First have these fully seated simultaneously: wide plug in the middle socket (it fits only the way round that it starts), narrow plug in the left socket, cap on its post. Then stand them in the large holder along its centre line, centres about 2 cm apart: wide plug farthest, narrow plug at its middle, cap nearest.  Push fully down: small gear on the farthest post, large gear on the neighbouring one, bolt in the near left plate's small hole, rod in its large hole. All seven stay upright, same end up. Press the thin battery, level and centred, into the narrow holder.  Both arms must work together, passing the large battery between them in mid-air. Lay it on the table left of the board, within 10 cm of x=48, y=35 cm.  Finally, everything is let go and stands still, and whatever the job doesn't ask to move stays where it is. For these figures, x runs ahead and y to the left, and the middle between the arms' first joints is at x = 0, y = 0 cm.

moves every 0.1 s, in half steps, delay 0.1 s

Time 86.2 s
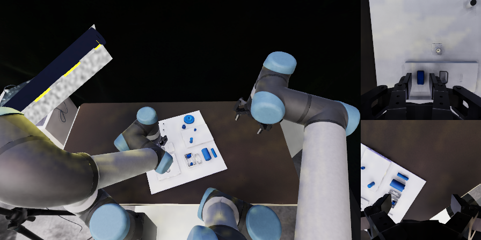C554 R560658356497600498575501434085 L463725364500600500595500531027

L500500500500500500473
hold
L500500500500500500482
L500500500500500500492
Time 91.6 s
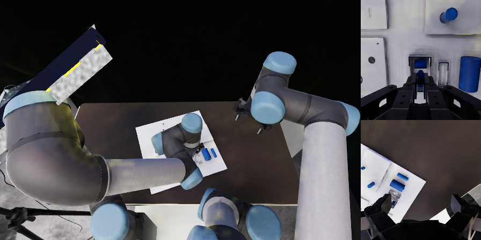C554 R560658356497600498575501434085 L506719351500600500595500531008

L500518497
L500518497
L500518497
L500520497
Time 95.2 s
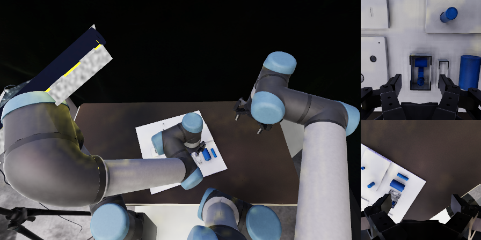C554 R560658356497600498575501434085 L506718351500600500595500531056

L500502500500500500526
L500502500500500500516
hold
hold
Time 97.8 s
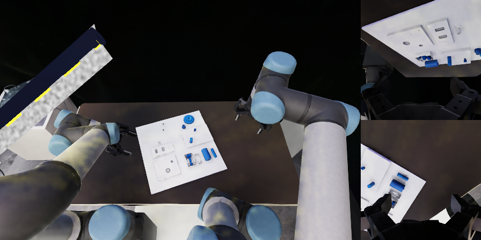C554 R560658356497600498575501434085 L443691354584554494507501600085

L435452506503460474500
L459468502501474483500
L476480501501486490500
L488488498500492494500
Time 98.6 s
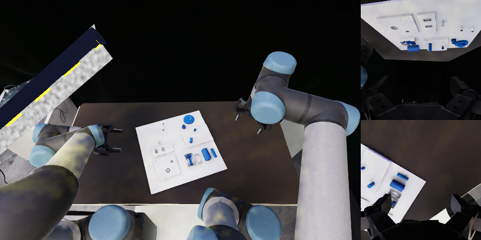C554 R560658356497600498575501434085 L433684355590542513486500599085

hold
hold
hold
R497504510500496500500
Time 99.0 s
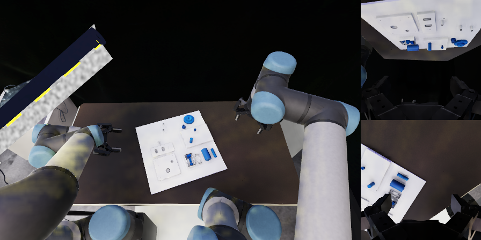C554 R560658356497600498575501434085 L433684355590542513485500599085

R489518538500484500500
R473540579501468498500
R448570626501448498500
R415606666501430498500
R372644693503414500500
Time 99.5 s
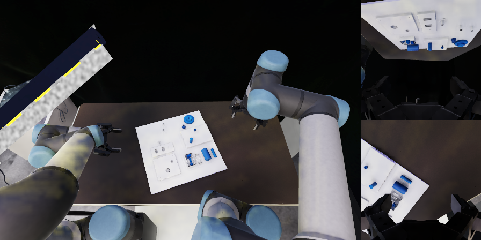C554 R557663364498600498582501443085 L433684355590542513485500599085

R388622654503428500500
R351652655503422500500
R319680643504416498500
R348648610501432498500
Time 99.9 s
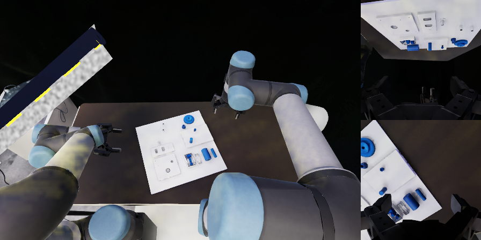C554 R543679384498600498596501473085 L433684355590542513485500599085

R318674598503426497500
R304688578501424498500
R341652555501440498500
R334658538503440500500
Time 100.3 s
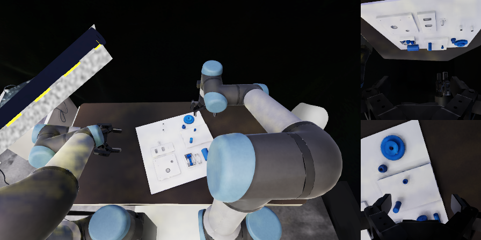C554 R519702398500600499600500507085 L433684355590542513485500599085

R349646521503448500500
R375622512503456500500
R411588506501470498500
R445554503501480498500
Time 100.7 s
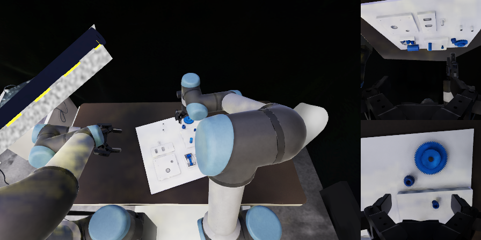C554 R505716400500600500597500525085 L433684355590542513485501599085

R469528503500490500500
R485514503
R493506502
R496504502
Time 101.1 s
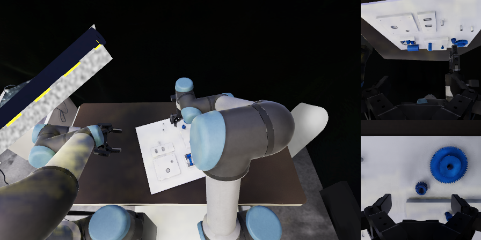C554 R500721401500600500595500531085 L433684355590542513485501599085

R496502502
hold
hold
hold
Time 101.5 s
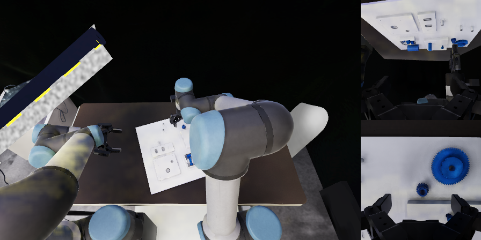C554 R499722401500600500595500531085 L433684355590542513485501599085

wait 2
R502508501
R502524507
R504534508
R504530508
R503522505
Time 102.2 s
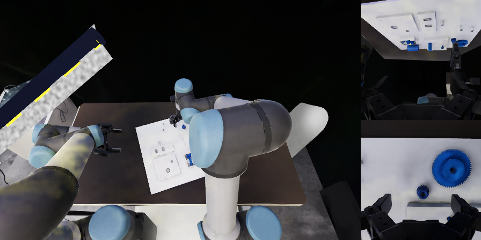C554 R499724402500600500595500532085 L433684355590542513485501599085

R503514503
R504508501
R503504500
R503502500
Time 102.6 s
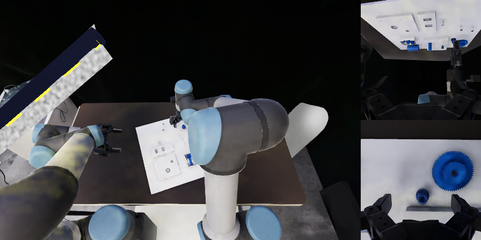C554 R499726402500600500595500532085 L433684355590542513485501599085

hold
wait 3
R501500498500500500460
R501500498500500500460
R501500498500500500460
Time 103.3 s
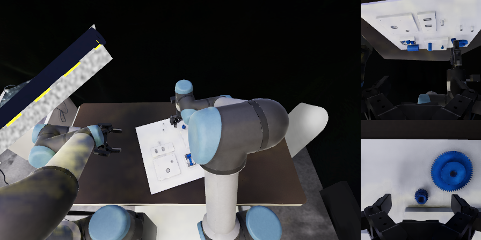C554 R499726402500600500595500531085 L433684355590542513485501599085

hold
R500498500500500500460
R500498500500500500460
R499498502500500500460
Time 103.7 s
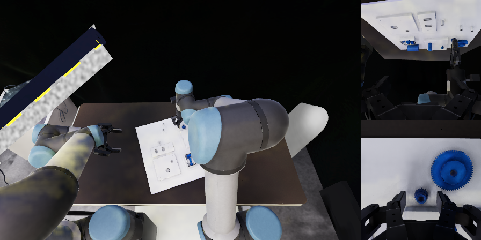C554 R499726402500600500595500531045 L433684355590542513485501599085

R499498502500500500460
R499498502500500500467
R499498502500500500481
R499498502501500498486
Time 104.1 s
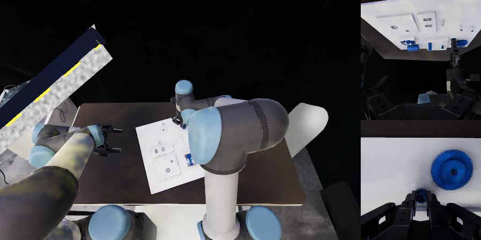C554 R499726402500600499595500531014 L433684355590542513485501599085

R499498502501500498486
R499482502501500498486
R499466502
R499466502
R499474502
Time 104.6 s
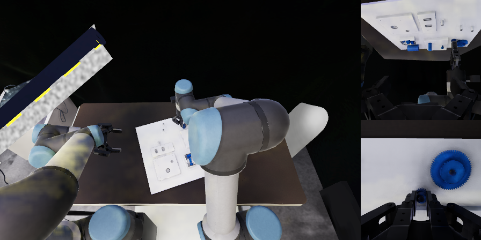C554 R500724402500600500595500531014 L433684355590542513485501599085

R500484500
R498492499
R498496499
hold
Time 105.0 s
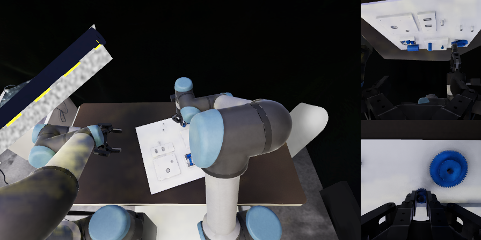C554 R500722402501600500595500531014 L433684355590542513485501599085

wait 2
R465496507
R388490521
R311486529
R289488524
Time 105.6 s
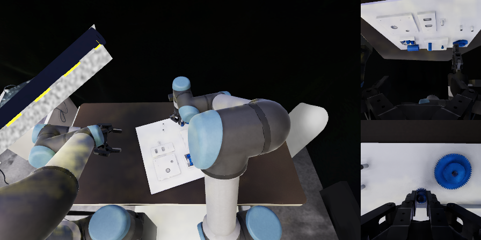C554 R492720404500600500595499531014 L433684355590542513485501599085

R328494515
R384500507
R436504501
R469506500
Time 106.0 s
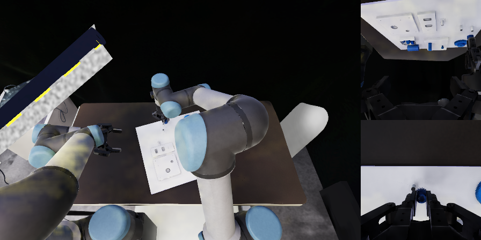C554 R474719406500600500595499531014 L433684355590542513485501599085

R486508498
R494508498
R498508499
R501506498
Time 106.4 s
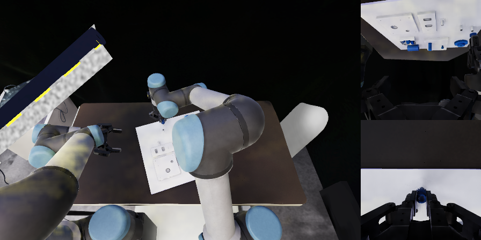C554 R471719406501600500595499531014 L433684355590542513485501599085

R503504500
hold
hold
hold
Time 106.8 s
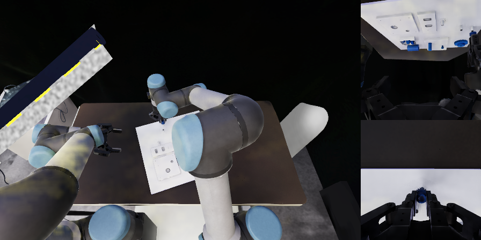C554 R471720405501600500595499531014 L433684355590542513485501599085

hold
R502504501
R502508501
R502508501
R503508500
R501506498
R501506498
R501506498
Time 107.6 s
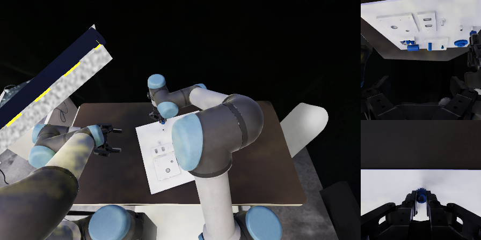C554 R471721406501600500595499531014 L433684355590542513485500599085

R501506498
R501506498
R500504500
R500504500
hold
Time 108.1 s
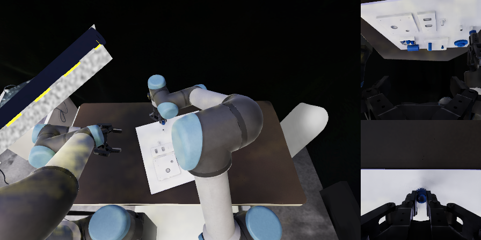C554 R471721406501600500595499531014 L433684355590542513485500599085

hold
R500502500
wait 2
R500502500
hold
R500502500
R500502500
R500504500
R500506500
R500508500
R500510500
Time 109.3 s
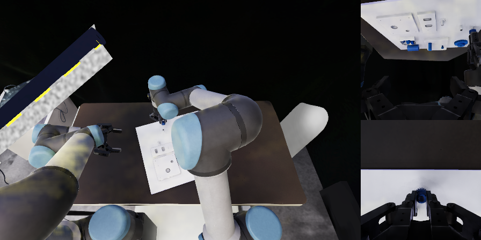C554 R471722406501600500595499531014 L433684355590542513485500599085

R500510500
R500510500
R500510500
R500510500
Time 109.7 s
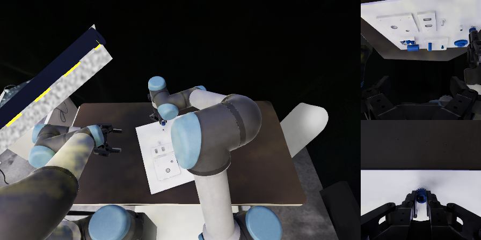C554 R471724406501600500595499531014 L433684355590542513485500599085

R500510500
R500510500
R500508500
R500506500
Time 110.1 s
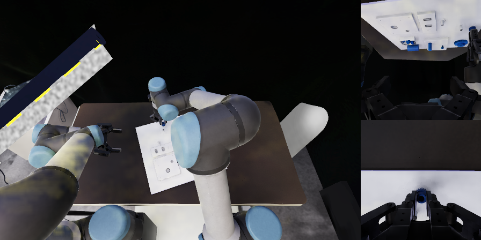C554 R471725406501600500595499531014 L433684355590542513485500599085

R500504500
R500504500
hold
hold
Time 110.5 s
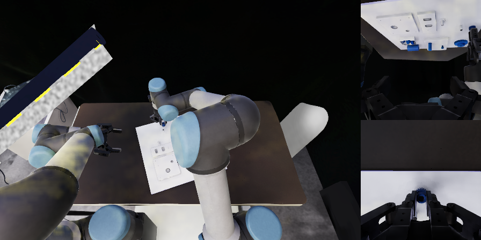C554 R471726406501600500595499531014 L433684355590542513485500599085

R500500500500500500514
R500500500500500500507
R500498500500500500507
R500498500500500500507
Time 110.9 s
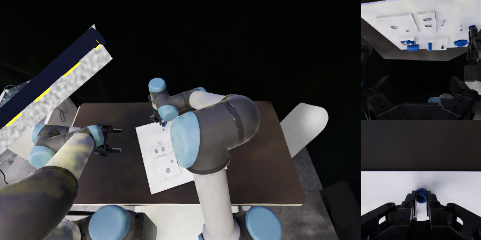C554 R471726406501600500595499531017 L433684355590542513485500599085

R500492500
R500484500
R500476500
R499468502
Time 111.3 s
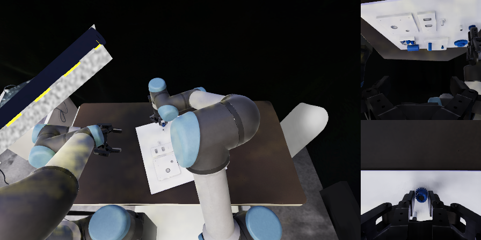C554 R471726405501600499595499531021 L433684355590542513485500599085

R497470503
R499476504
R498482506502500501525
R498484506502500501525
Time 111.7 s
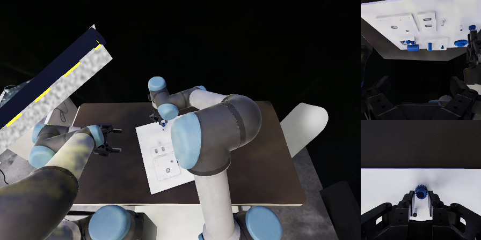C554 R471724405501600499595499531021 L433684355590542513485500599085

R498486506502500501525
R498488506502500501525
R499488504502500501512
R497492503
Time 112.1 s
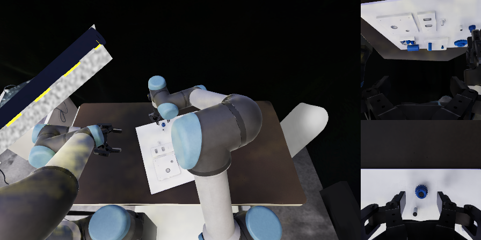C554 R471722405501600499595500531046 L433684355590542513485500599085

R499496502
hold
hold
hold
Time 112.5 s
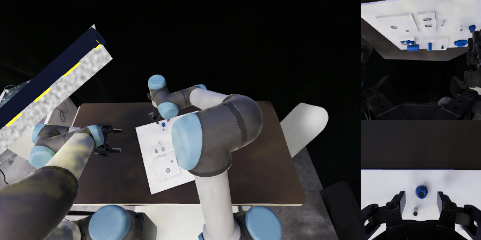C554 R471722406500600500595500531046 L433684355590542513485500599085

hold
R547504516
R647506546
R744510564
R725510556
R718510545
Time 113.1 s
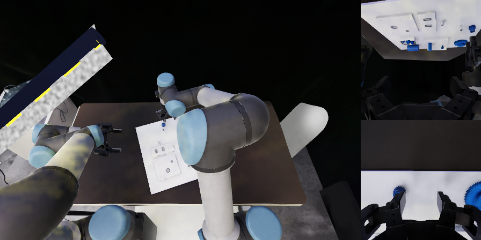C554 R489722412500600500595500531046 L433684355590542513485500599085

R650508524
R595506512
R554504504
R527504499
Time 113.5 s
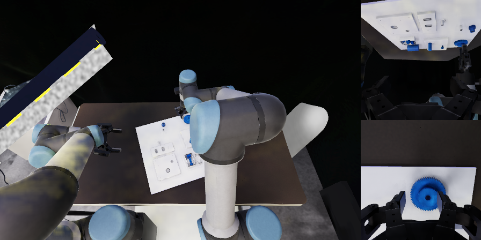C554 R506723415500600500595500531046 L433684355590542513485500599085

R513502498
R505502497
hold
hold
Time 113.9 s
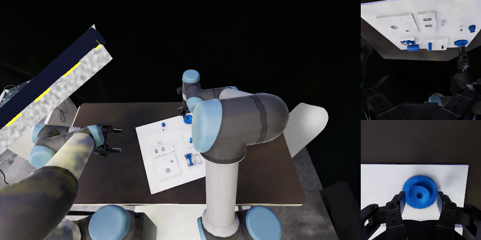C554 R508723415500600500595500531046 L433684355590542513485500599085

R496500499
R496500499
R496500499
hold
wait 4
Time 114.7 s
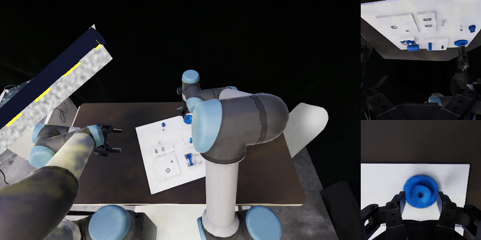C554 R507723415500600500595500531046 L433684355590542513485500599085

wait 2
R500506503
R500518503
R497526503
R499524502
R499520502
R500514500
R500510497
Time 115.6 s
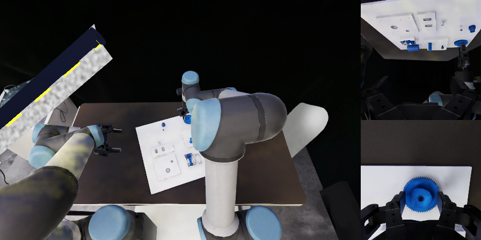C554 R507725415500600500595500531046 L433684355590542513485500599085

R500508497
R500506497
R500506497
R501506498
hold
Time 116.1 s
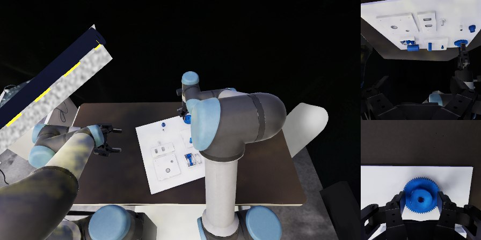C554 R507726415500600500595500531046 L433684355590542513485500599085

hold
hold
hold
hold
R500498500500500500460
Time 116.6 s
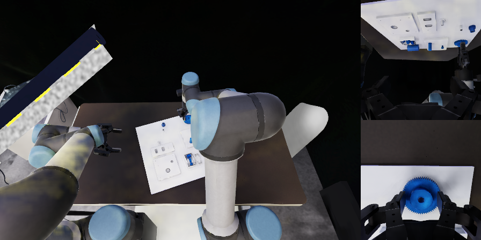C554 R507726415500600500595500531046 L433684355590542513485500599085

R500498500500500500460
R500498500500500500460
hold
R500498500500500500467
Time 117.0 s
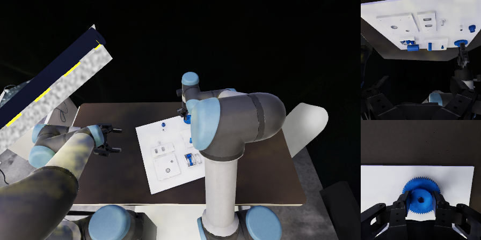C554 R507726415500600500595500531031 L433684355590542513485500599085

R500498500500500500469
R500472500500500500469
R500446500500500500469
R500448500
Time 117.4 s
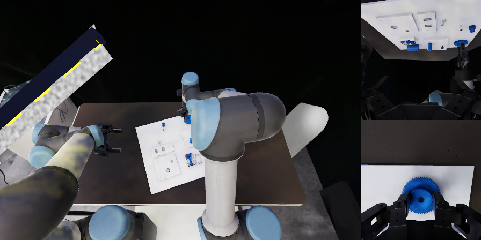C554 R507726415500600499595500531031 L433684355590542513485500599085

R500456503
R499470504
R499480504
R500486506
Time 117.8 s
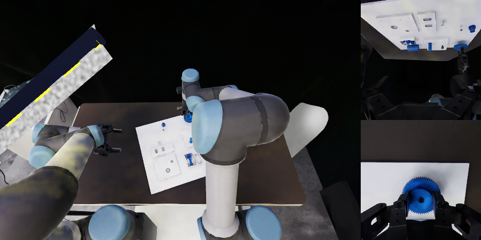C554 R507721414500600499595500531031 L433684355590542513485500599085

R499490504
R499494504
hold
hold
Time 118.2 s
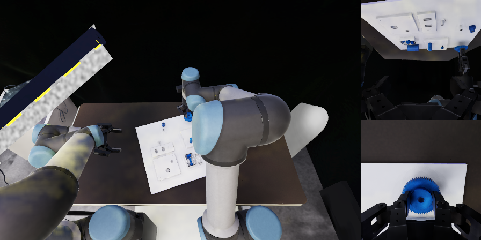C554 R507719415500600499595500531031 L433684355590542513485500599085

hold
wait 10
R454502480
R352502430
R259502376
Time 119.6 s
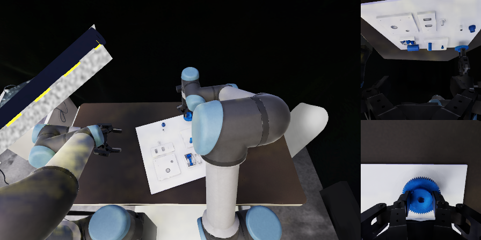C554 R505720414500600500595500531031 L433684355590542513485500599085

R280502382
R291500376
R359500413
R410498442
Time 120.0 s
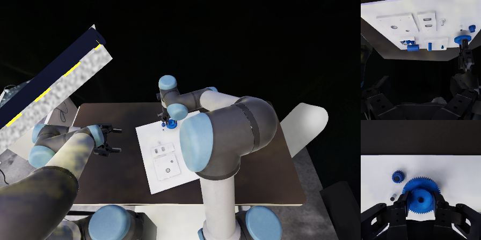C554 R480720401500600499595500531031 L433684355590542513485500599085

R449498467
R474498484
R487498494
R494498498
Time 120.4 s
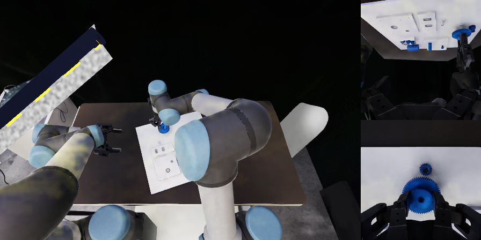C554 R472720396500600499595500531031 L433684355590542513485500599085

R497498500
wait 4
R500506500500504500490
R501514498500508500490
R501512498500508500490
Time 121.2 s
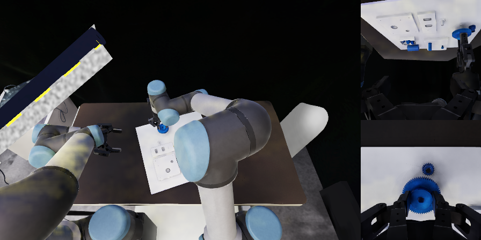C554 R471720396500600500595500531031 L433684355590542513485500599085

R501512498500506500490
R501510498
R503508497
R503508497
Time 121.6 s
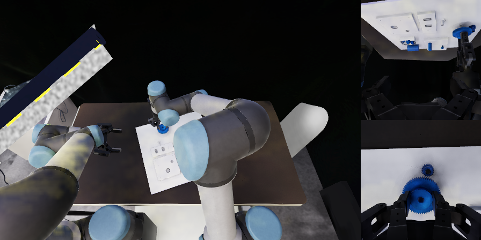C554 R471721396500600500596500528031 L433684355590542513485500599085

R503508497
R503508497
R501506498
R501504498
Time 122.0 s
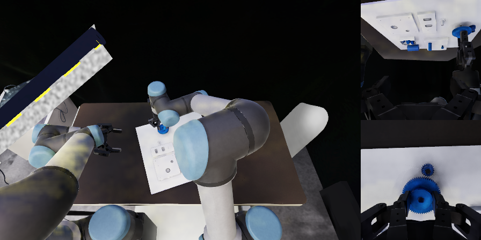C554 R471722396500600500596500528031 L433684355590542513485500599085

R500504500
hold
hold
R500502500
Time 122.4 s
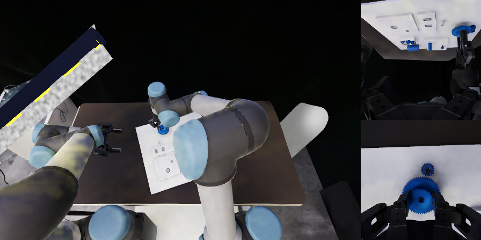C554 R471722395500600499596500528031 L433684355590542513485500599085

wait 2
R500502500
hold
R500504500
R500506500
R500508500
R500508500
R500508500
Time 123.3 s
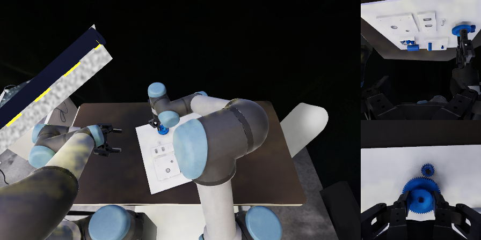C554 R471723396500600500596500528031 L433684355590542513485500599085

R500508500
R500510500
R500510500
R500510500
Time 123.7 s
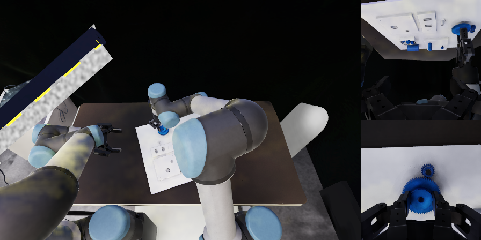C554 R471724395500600500596500528031 L433684355590542513485500599085

R500510500
R500510500
R500508500
R500506500
